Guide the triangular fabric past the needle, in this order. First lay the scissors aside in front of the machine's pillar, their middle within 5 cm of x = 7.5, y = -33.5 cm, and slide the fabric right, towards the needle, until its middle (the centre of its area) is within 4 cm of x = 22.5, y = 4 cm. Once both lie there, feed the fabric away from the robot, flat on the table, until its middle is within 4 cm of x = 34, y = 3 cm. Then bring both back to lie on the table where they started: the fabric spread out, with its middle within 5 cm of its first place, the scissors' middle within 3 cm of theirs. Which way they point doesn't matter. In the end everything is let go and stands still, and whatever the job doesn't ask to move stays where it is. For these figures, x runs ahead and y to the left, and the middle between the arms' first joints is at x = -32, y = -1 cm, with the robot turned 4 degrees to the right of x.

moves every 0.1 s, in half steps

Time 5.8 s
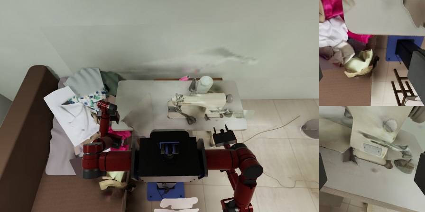C562 R615813362497534594595471514078e619784229 L399816373501600495600499502078e399793329

R481504521499498508485 L523506508504504499500
R463508541497498517485 L543510516512506499500
R432510563496492522495 L569520522519510499500
R411516575493486527500e575562609 L586528527522514499500
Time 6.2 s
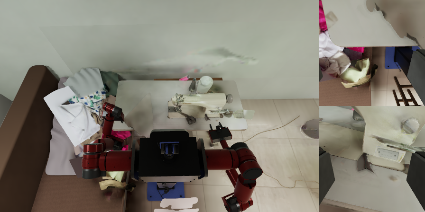C562 R604816372488537592597486518064e625791240 L410819377501600507600499496078e402796326

R401518571488480521500e585554626 L590534527520514498500
R399522562485476513500 L590536527520514498500
R400526549480474507500 L589542525522514499500
R405530539478474501500 L586548524522514499500e529526457
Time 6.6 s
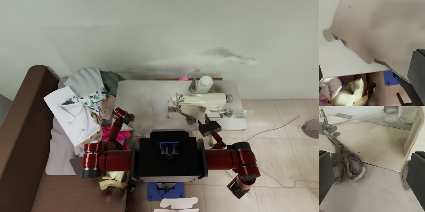C562 R583823382469549582594500535064e638800267 L429826384504597524599499486078e408801320

R419534524478472493500 L565544515516512498500e524522461
R429540514475472489500 L549538510512508499500
R455534510478478486500e531488608 L529528506507506500500
R475524506485484486500e528482588 L518518502504504499500
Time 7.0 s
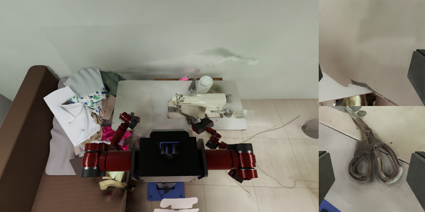C562 R570832384460565565586501551064e643801289 L439833387506595532598500480078e410804314

R495512503494492492500 L507508500
R501500504
hold
hold
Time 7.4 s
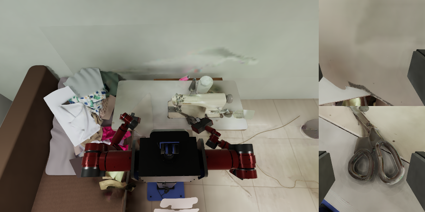C562 R569832384460567563585500553064e645799294 L439834387507594532598500480078e410804313

hold
R493508507498500497500 L497512502
R485518513495498496500 L492524503
R475528520495496496500 L490540503
R473540524493498493500 L490552503
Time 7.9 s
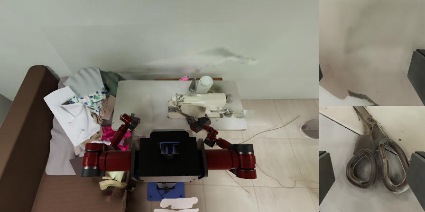C562 R566838387462571559584500554064e642800299 L438840388507594533598500480078e408805311

R478538521492498496500e489492550 L492546499
R482532516493498497500e500488544 L493534497
R497522512497498495500 L497522500
R496512508 L499514498498502501500
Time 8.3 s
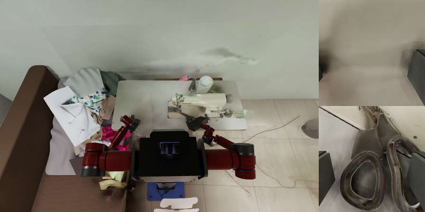C562 R563844390463574556583500555064e640799306 L437846388507594532598500480078e407806309

R498506504499500498491 L499506498
R498502501499500498491
R498498501500498500483e510492510
R500500500500500500483e511492509
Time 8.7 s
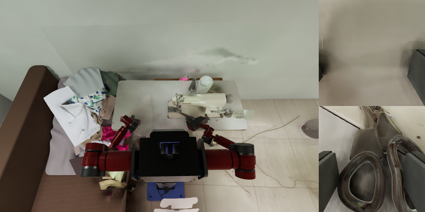C562 R563845390463575555583500555055e640798307 L437847388507595532598500480078e407806309

R503500500502500499483
R500500500500500500491
R500500500500500500491
R500498500500500500491
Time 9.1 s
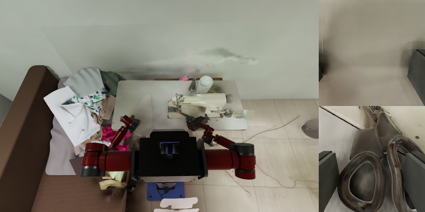C562 R563845390463575555583500555055e641798307 L437847388507595532598500479078e407806309

hold
hold
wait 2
R511486492500504500490
R524472483500508500490
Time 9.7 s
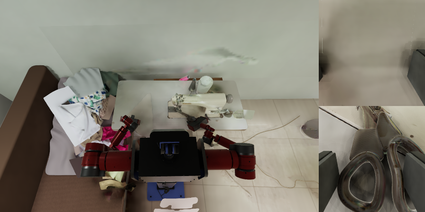C562 R565842389464575556584500554055e643797306 L437847388507595532598500479078e407806309

R548476468500512500490 L508502504
R569484458500514500490 L516502508
R581498455500516500490 L528500512
R585508457500516500490 L535500514
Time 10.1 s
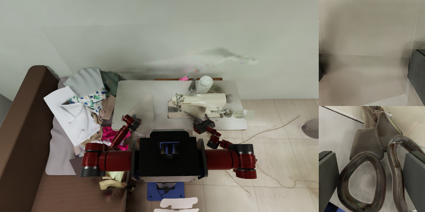C562 R579839382470574561590500544055e650796295 L441847390506595532598501479078e409805311

R567518467497512500490 L542500517
R550524477497510500490e513496449 L544500520
R528520487499506498490e497504465 L547500521502500499500
R510520493499504498490 L546500519
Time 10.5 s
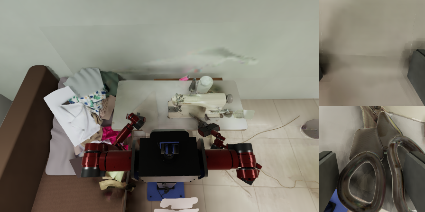C562 R588843378474574562592500539055e653795286 L450847394506594533598501479078e415803315

R503510500500502500514 L546500519
R502504499500500500509 L546500519
L546500519
L546500519
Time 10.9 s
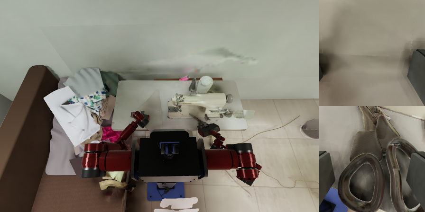C562 R588844378475574562592500538064e653795285 L459847398506594533598501479078e421800320

R502488496 L544500520502500499500
R503476493 L544500520
R506466484 L535502514
R510458476 L527500510
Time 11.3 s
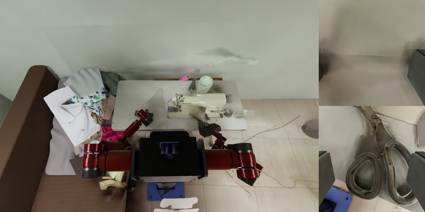C562 R589838375475574562592500538064e654794284 L467847402507594534598500479078e426797323

R510468473 L513490505
R510480476e502498472 L506478501
R505492487e497502478 L503484500
R499500496 L501494502
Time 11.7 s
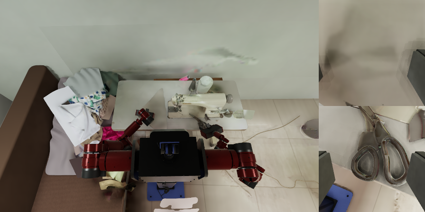C562 R590834371475574562592500538064e656793280 L468844402507594533598500479078e427796324

hold
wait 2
L501506502
L501514502
L500514500
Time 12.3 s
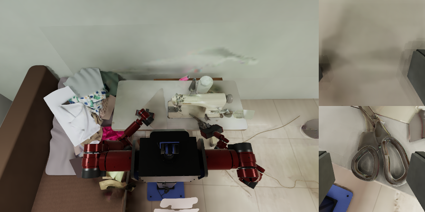C562 R590835371475574562592500538064e656793280 L468846402507594533598500479078e427796324

L499510498
L500504507
L500502514502500499500
L500500527506500498500
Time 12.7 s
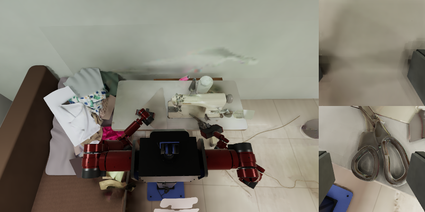C562 R590835371475574562592500538064e656793280 L468846405508593535598500479078e427795325

L498500536507500500500
L497502541506498501500
L498500546506498498500
L498500548506500498500
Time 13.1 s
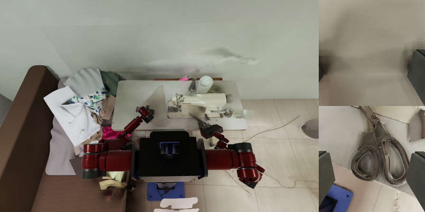C562 R590835371475574562592500538064e656793280 L469846414509591540598500479078e427792329

L498500548507500500500
L498500546507500500500
L498500546506500498500
L498500546506498498500
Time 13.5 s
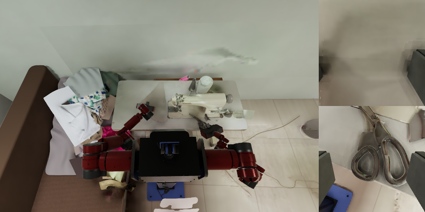C562 R590835371475574562592500538064e656793280 L469846425510589545598500479078e427787335

L498500546507498500500
L498500536
L497500527503500500500
L498490514
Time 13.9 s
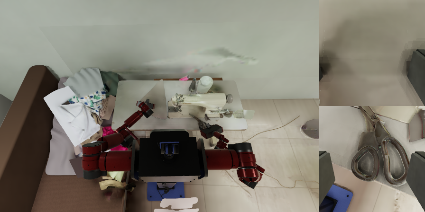C562 R590835371475574562592500538064e656793280 L468846431510587548598500479078e428782339

L500480503
L501484502
L501494502
hold
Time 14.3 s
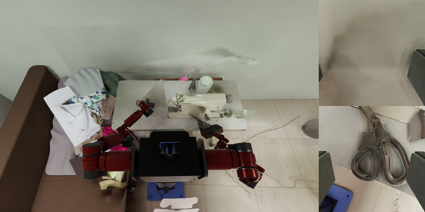C562 R590835371475574562592500538064e655793281 L468844431510587548598500479078e428782339

hold
R495512511 L500508500
R490526524 L500518500
R487536526 L499516498
R489542525 L500510497
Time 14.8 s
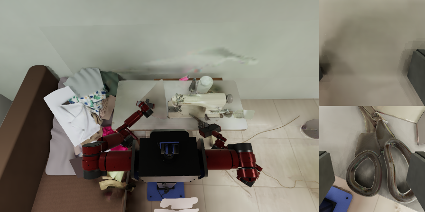C562 R589841376475574562592500538064e653795283 L468846432510587548598500479078e428782339

R492534516 L502506499
R496520508
R498510504498500501491
R500504503500500500491
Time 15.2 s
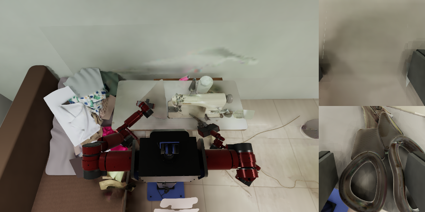C562 R588845378475575562592500538057e651796284 L468846432510587548598501479078e428782339

R501500502500500500483e491506491
R499500498500500500483e491506491
R499498498501500502483
R500500500500500500491
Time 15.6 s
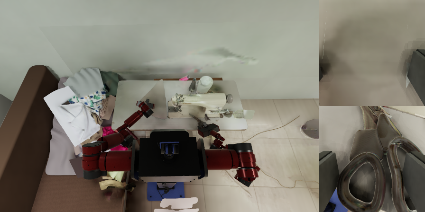C562 R588845378474574562592500538055e651797283 L468846432510587548598501479078e428782339

R503500500500500500491
R500498500500500500491
hold
hold
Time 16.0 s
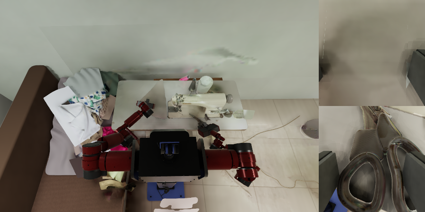C562 R588845378475575562592500538055e650797283 L468846432510587548598501479078e428782339

hold
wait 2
R487486502500496500490 L492502489
R475472506500492500490 L486502480497500500500
R449472522501488502490 L477504467496500501500
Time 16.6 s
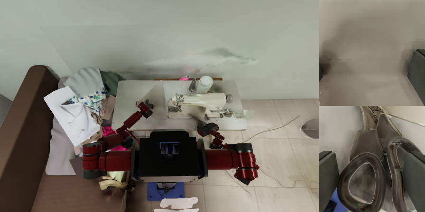C562 R584841378472575560591500542055e649797287 L466846429510588547598500479078e426785336

R428478534501486502490 L470504458496500501500
R420490540501484502490 L465506451494500502500
R420500542503484500490 L463506448493500500500
R440510536502488499490 L463506445493500500500
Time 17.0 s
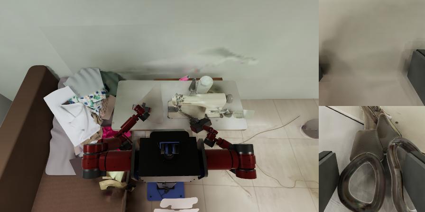C562 R568841386466574557586500552055e642800299 L459846419509590543598500479078e420793330

R455514527500490500490 L462506446
R477516516500494500490e499492530 L462506446496500501500
R490514510e511490522 L461506445494500502500
R501508504500498500514 L462506446494498502500
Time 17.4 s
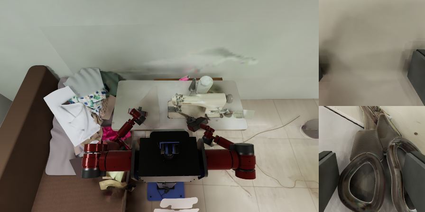C562 R564844389463574556583500555058e640799305 L451846408508591540598500480078e415799322

R501502502500498500509 L463506445494498502500
L463506445494500502500
L462506446494500502500
R504482495 L462506446493500500500
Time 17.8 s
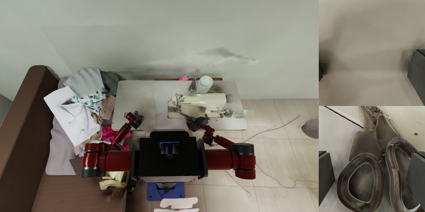C562 R564843389463574555583500556064e642798305 L444846397507593537598500480078e410804314

R507466490 L463506445493500500500
R515452477 L469506456
R524444465e535484490 L477506467497500502500
R523458467e533486488 L487492482
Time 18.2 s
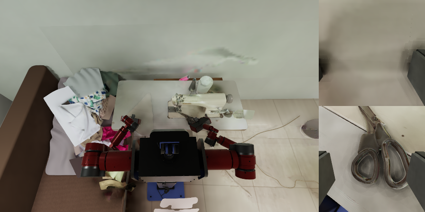C562 R567833383463574555583500556064e646796304 L438846389507594534598500480078e407806309

R520472473 L497476492
R511486485 L502458499
R505496497 L501448502
L502458503
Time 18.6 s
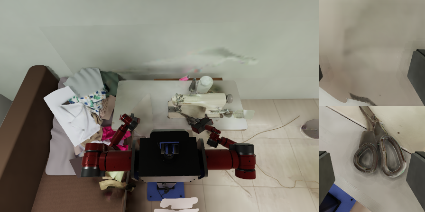C562 R569831381463574555583500556064e648795303 L437838388506594533598501480078e408805312

L502474503
L501488502
L501496502
hold
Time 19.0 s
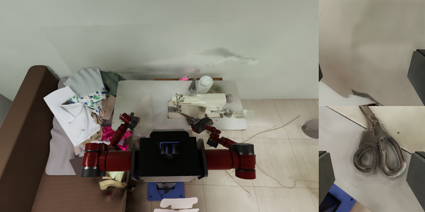C562 R569831381463574555583500556064e649795303 L438836389506594534598500480078e408804313

hold
hold
hold
hold
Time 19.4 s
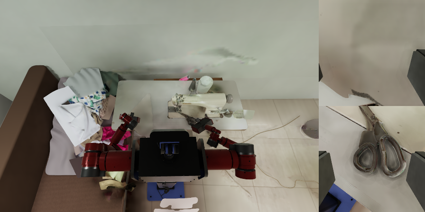C562 R569831381463574555583500556064e649795303 L438836389506594534598500480078e408804313

hold
hold
hold
hold
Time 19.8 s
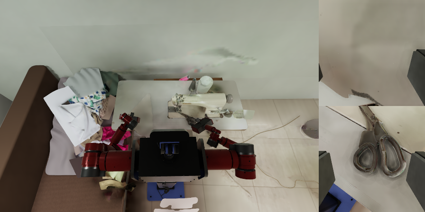C562 R569831381463574555583500556064e649795303 L438836389506594534598500480078e408804313

hold
hold
hold
hold
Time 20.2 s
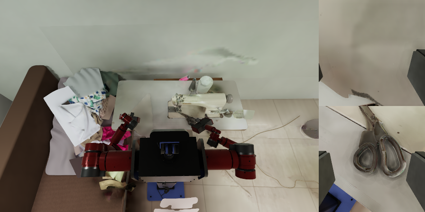C562 R569831381463574555583500556064e649795303 L438836389506594534598500480078e408804313

done
